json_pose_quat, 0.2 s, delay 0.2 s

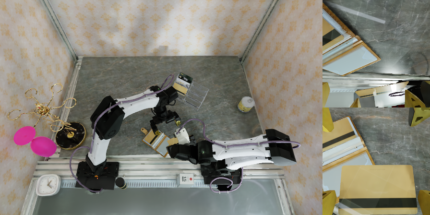R 114 -90 69, 58 29 -76, 44 -90 -1, 84. L 185 -43 76, -33 -30 -89, 40 -90 15, 92. Camera -189 15 960, 49 -2 -87, -1 -100 2
{"right": {"position": [0.114, -0.090, 0.069], "rotation": [0.082, -0.914, -0.213, -0.335], "gripper": 0.084}, "left": {"position": [0.185, -0.043, 0.076], "rotation": [0.118, 0.955, 0.185, -0.198], "gripper": 0.092}}

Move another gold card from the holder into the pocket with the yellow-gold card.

{"right": {"position": [0.112, -0.092, 0.065], "rotation": [0.077, -0.915, -0.234, -0.320], "gripper": 0.080}, "left": {"position": [0.168, -0.057, 0.058], "rotation": [0.071, 0.938, 0.233, -0.248], "gripper": 0.093}}
